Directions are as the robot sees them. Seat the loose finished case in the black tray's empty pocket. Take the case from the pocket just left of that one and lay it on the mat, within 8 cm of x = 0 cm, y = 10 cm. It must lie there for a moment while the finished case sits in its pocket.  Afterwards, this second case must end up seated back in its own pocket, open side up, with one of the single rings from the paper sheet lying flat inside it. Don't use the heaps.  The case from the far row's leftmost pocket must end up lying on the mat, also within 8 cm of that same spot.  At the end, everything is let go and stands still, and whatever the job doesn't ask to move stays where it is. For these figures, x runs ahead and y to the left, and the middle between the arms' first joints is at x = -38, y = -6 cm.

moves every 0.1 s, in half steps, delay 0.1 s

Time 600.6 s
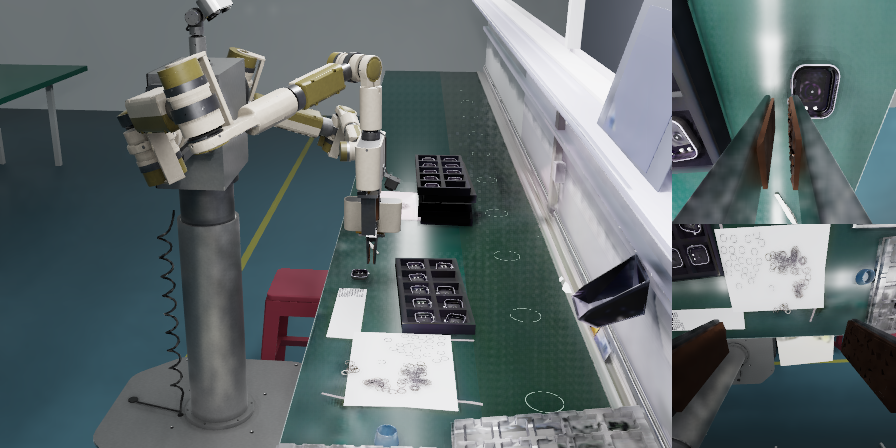C520 R518633613501600498488498401084 L527704738498600502401498511009

L634508529500504500500
L630502531500504500500
L618498536500504498500
L598494532498504498500
L575494529
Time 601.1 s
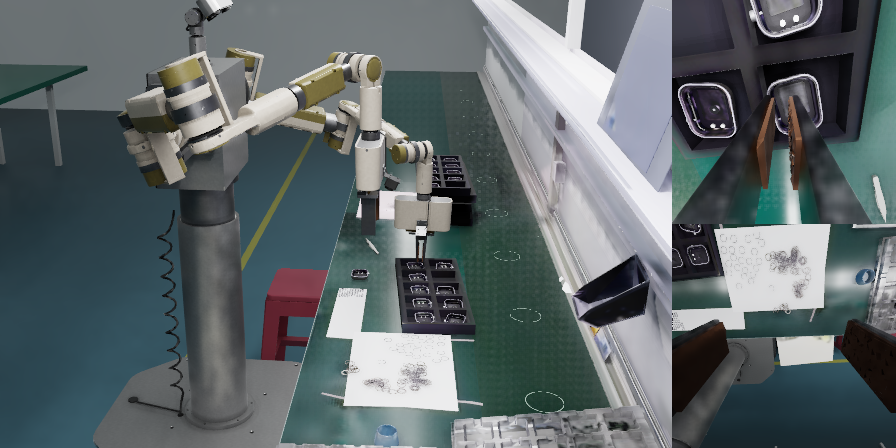C520 R518633613501600498488498401084 L560706746499600501401499516009

L542494518
L517498506
hold
hold
hold
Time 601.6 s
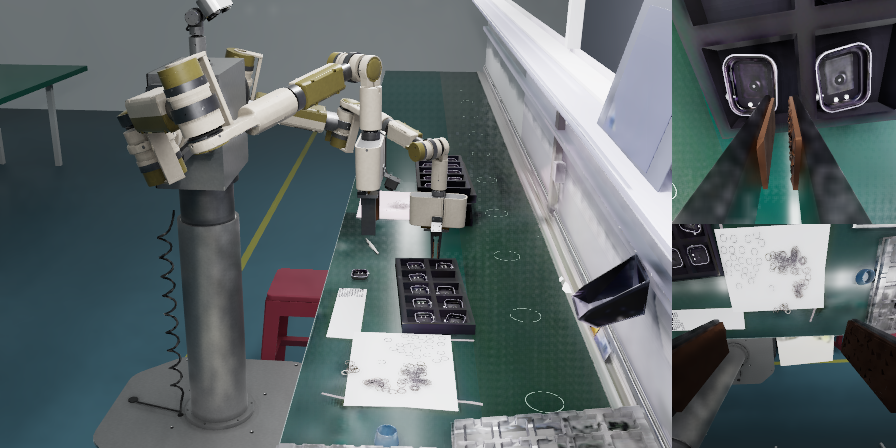C520 R518633613501600498488498401084 L568705749499600500401499516009

hold
R508514503
R532552517498506500500
R552604535498512502500
R560652556498512504500
R554686575498510502500
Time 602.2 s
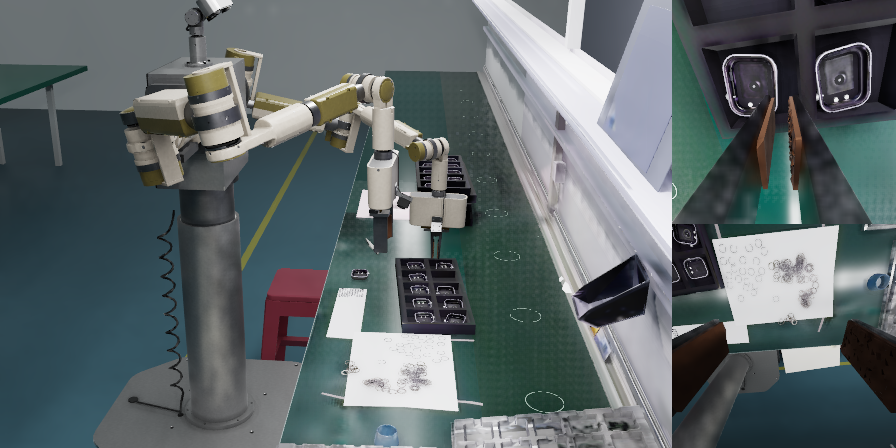C520 R526648619502600497482497402084 L568705749499600500401499516009

R533708591498508504500
R510710597503508506500
R488690600505504506500
R476648583504502504500
R476590557
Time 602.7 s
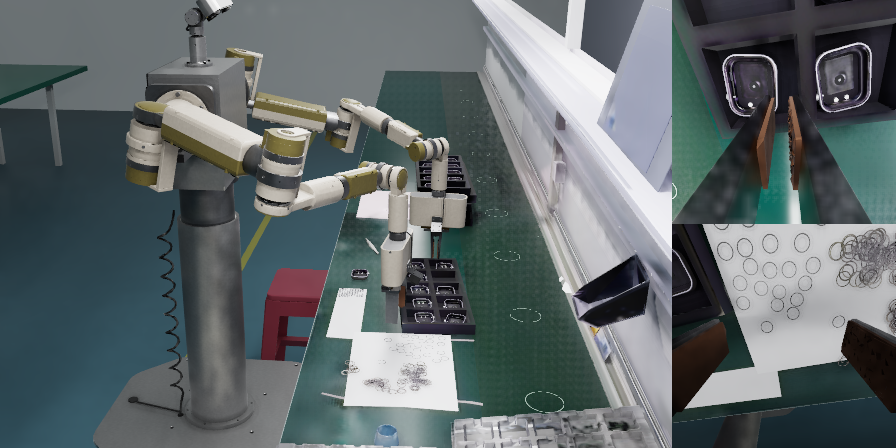C520 R533698642500600498474498403084 L568705749499600500401499516009

R486536524
R497508506
hold
hold
hold
R500506500500500500460
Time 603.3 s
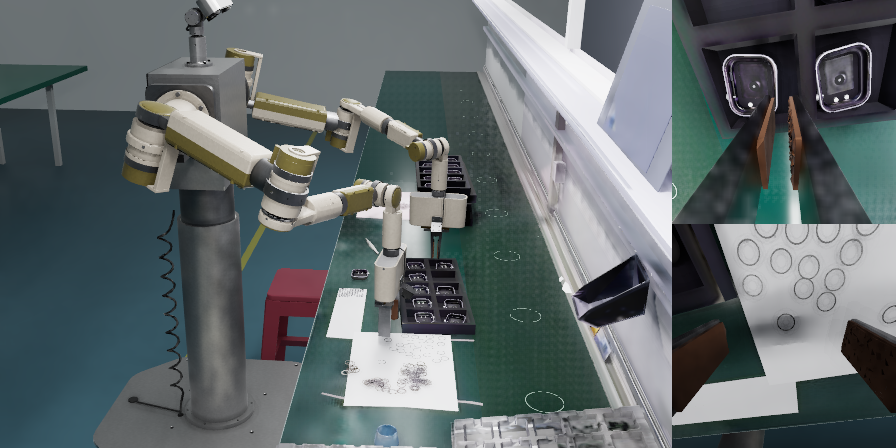C520 R530706647499600499474499403084 L568705749499600500401499516009

R498512500500500500460
R498514500500500500465
R498514500500500500480
R498514500500500500493
R498510500
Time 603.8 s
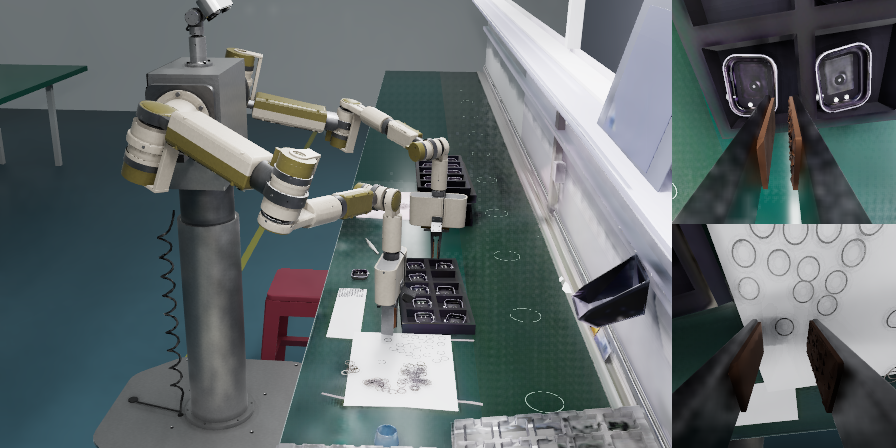C520 R531708647499600499474499403031 L568705749499600500401499516009

R498508500
R500508500
R500508500
R500508500
R500508500
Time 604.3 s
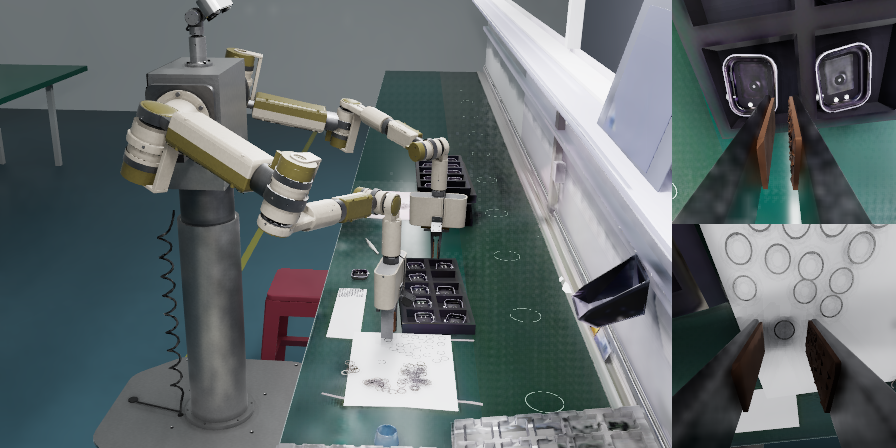C520 R531711647499600499474499404030 L568705749499600500401499516009

R500508502
R498504502
R498504500
R500506500
R500506500
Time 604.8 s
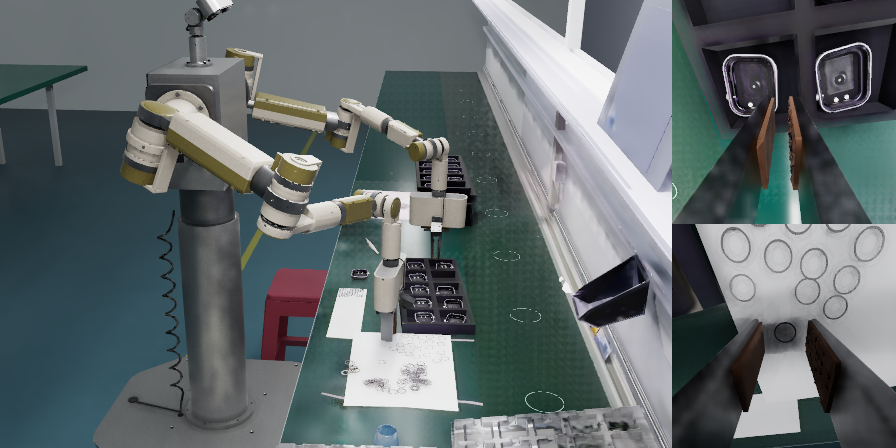C520 R531712647499600499473499404030 L568705749499600500401499516009

R500504500
R500504500
R500504500
R500504500
R500506500
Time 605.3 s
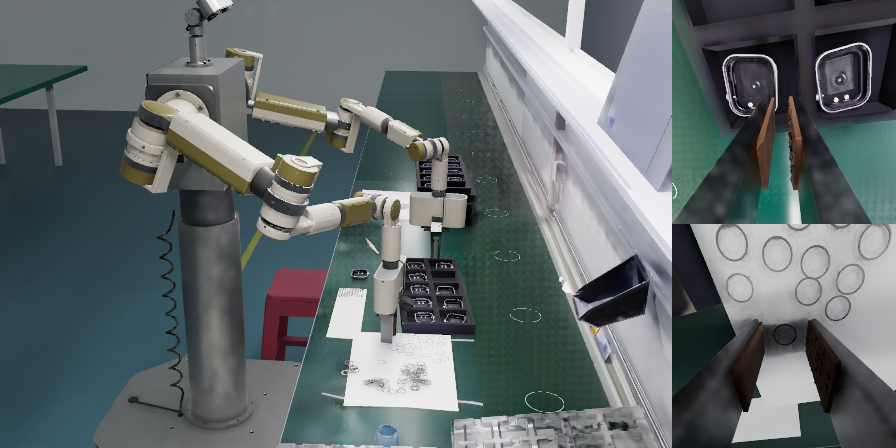C520 R530713647499600499473499404030 L568705749499600500401499516009

R500506500
R500504500
R500504500
R500504500
hold
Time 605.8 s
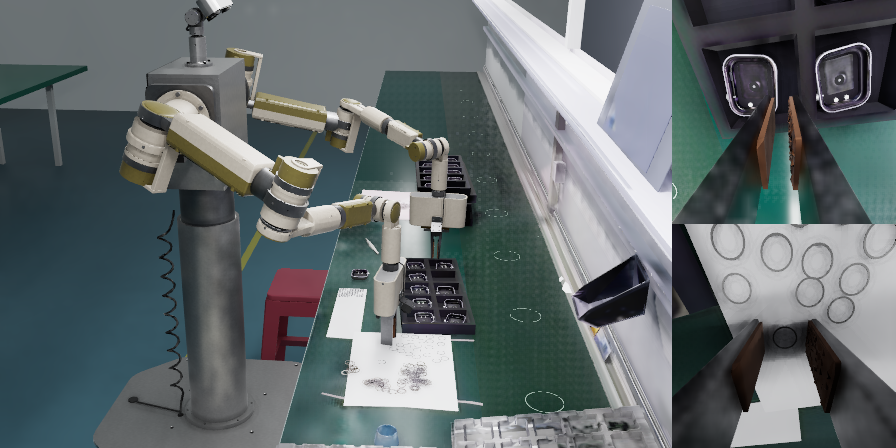C520 R531715647499600499473499404030 L568705749499600500401499516009

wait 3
R500500500500500500495
R500500500500500500495
R500500500500500500492
R500500500500500500492
R500500500500500500492
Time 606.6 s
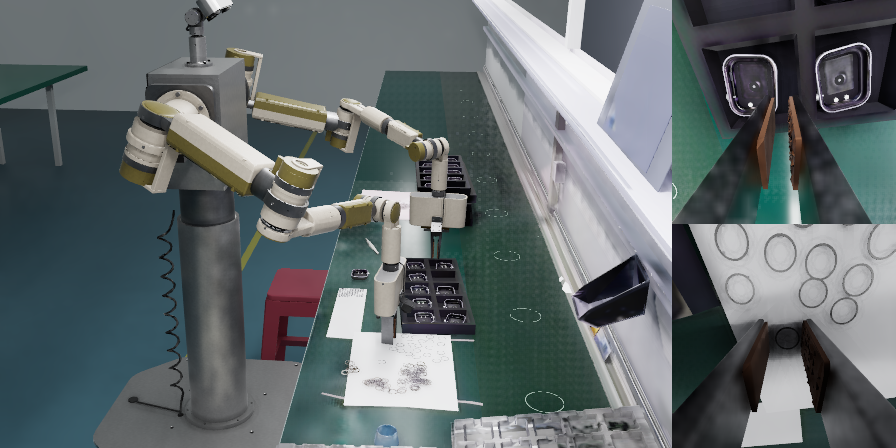C520 R531715647500600500474499404022 L568705749499600500401499516009

R500502500500500500492
R500500500500500500492
R500500500500500500493
R500500500500500500495
R500500500500500500495
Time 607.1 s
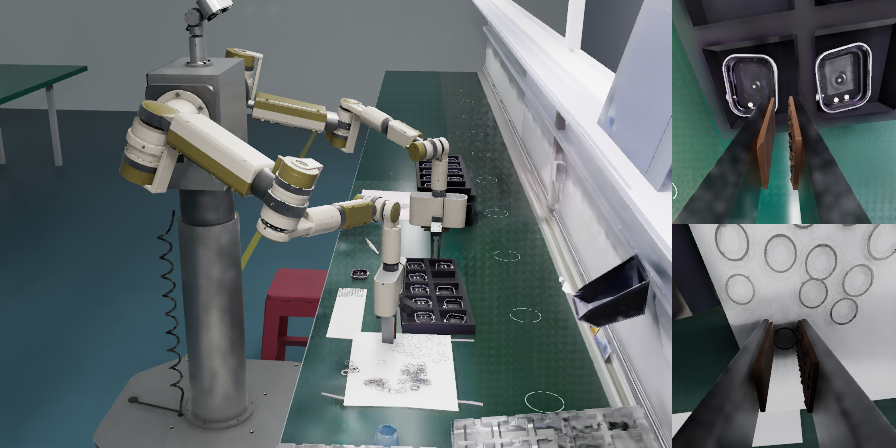C520 R531715647500600499474499404016 L568705749499600500401499516009

R500488500500500500506
R500476500
R502472500
R502472500
R500470500
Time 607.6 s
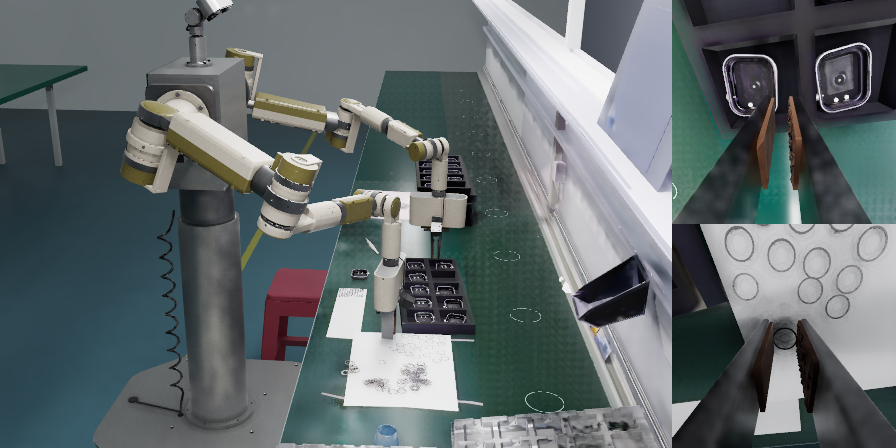C520 R531711647499600499474499403016 L568705749499600500401499516009

R500478500
R502480500
R502474500
R502472500
R502472502
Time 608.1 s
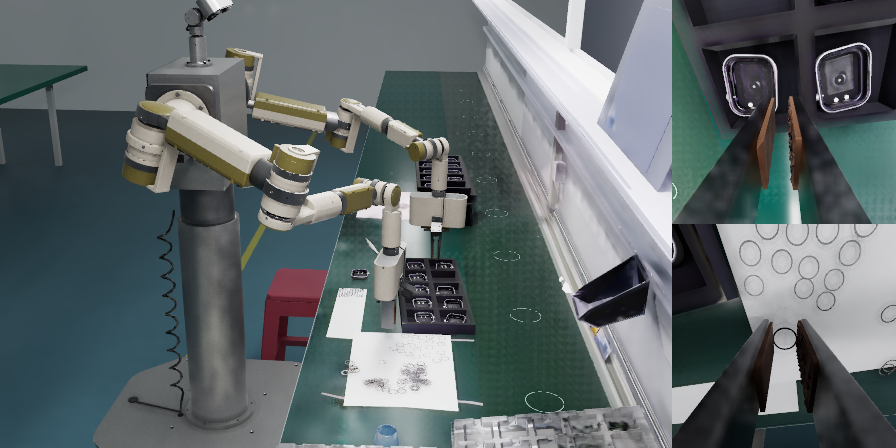C520 R530705647499600499474499403016 L568705749499600500401499516009

R502470500
R502478500
R502490500
hold
hold
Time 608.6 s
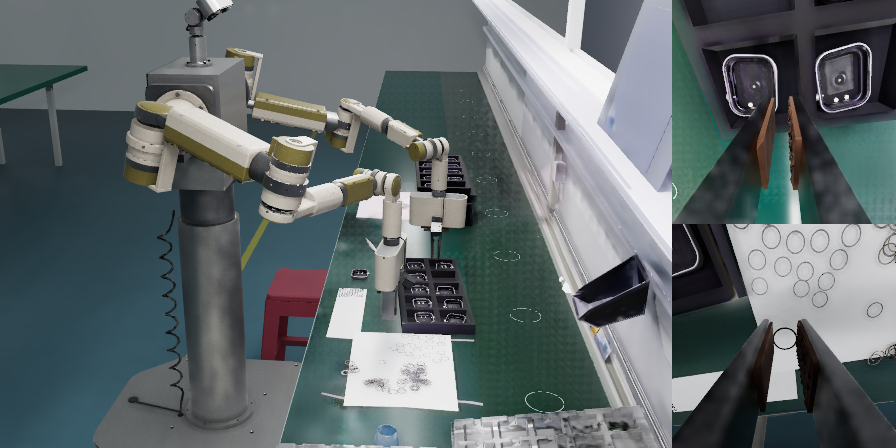C520 R531700647500600499474499403016 L568705749499600500401499516009

hold
R501502508
R505508532
R508514563500496500500
R508518594500492500500
R503522624500492502500
R495522647500490502500
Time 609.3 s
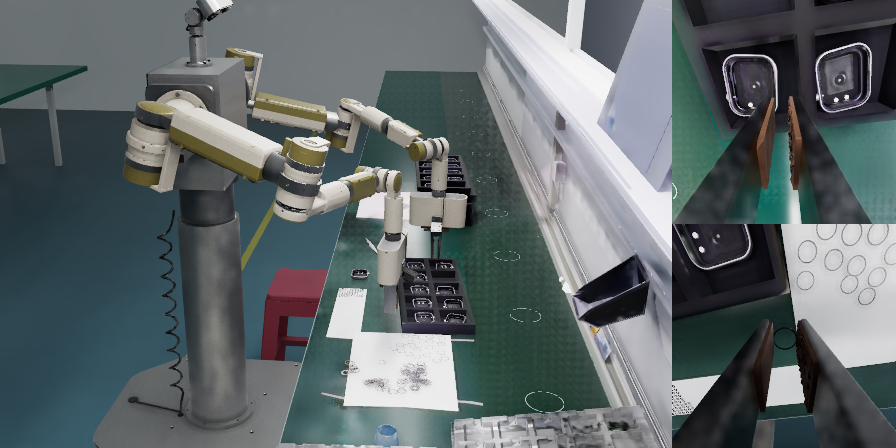C520 R533702663500600499477499403016 L568705749499600500401499516009

R487520664500488500500
R473516674500488500500
R462512675502490500500
R451504672502490500500
R442498663502490500500
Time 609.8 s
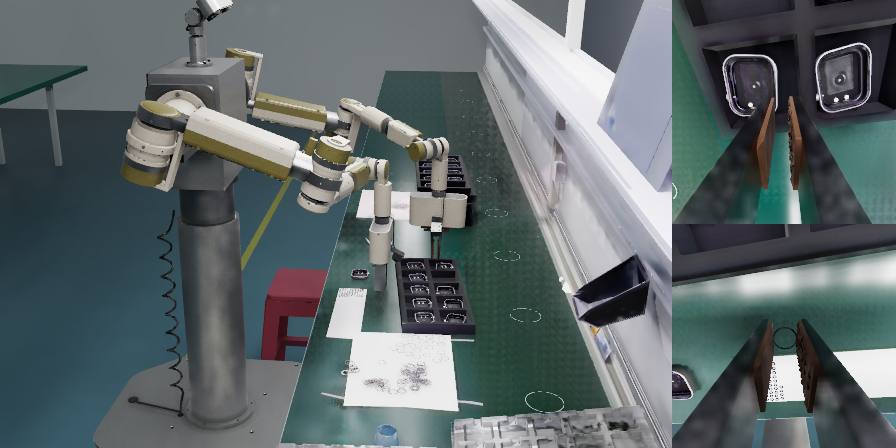C520 R527707705500600499485499401016 L568705749499600500401499516009

R441494647504492500500
R444492620504492500500
R455492589502494500500
R471494553
R488496521
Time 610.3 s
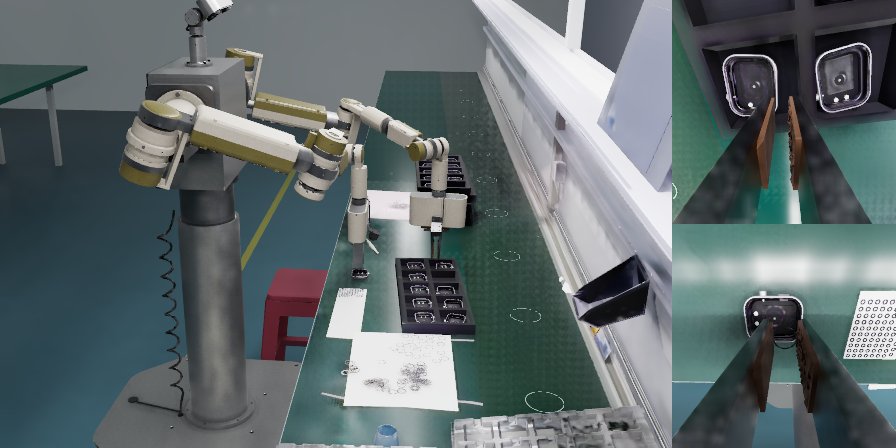C520 R514705736500600501491501400016 L568705749499600500401499516009

R496498504
hold
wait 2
R506506499
R512510501
R508506501
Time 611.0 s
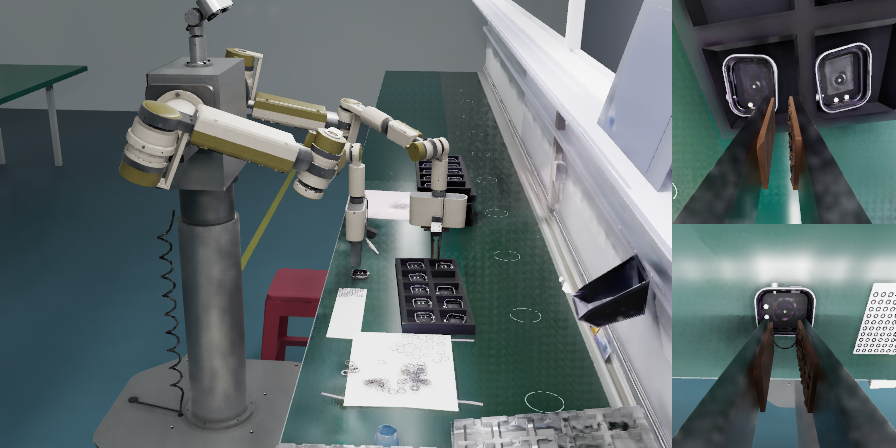C520 R514706737500600501491501400016 L568705749499600500401499516009

R506506501
R506510501
R504512502
R502506502
R500506500
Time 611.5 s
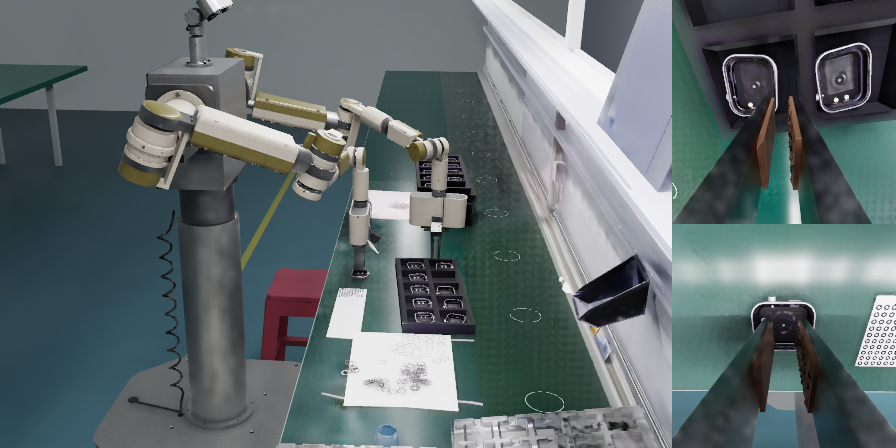C520 R516708737500600501490501400016 L568705749499600500401499516009

R502508500
R502510500
R500508500
R500506502
R500506502
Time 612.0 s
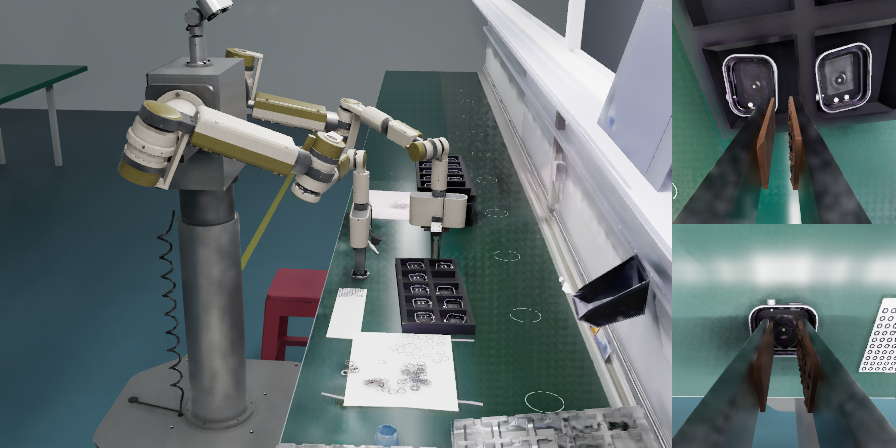C520 R517710737500600501490501400016 L568705749499600500401499516009

R500506500
R500506500
R500506500
R500504500
R500504500
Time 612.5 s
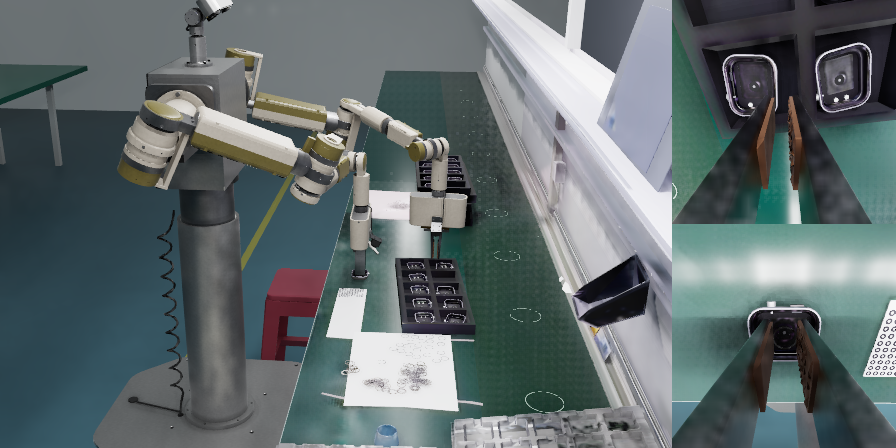C520 R517712737500600501490501400016 L568705749499600500401499516009

R500506500
R498506500
R500504500
R500504500
R500504500
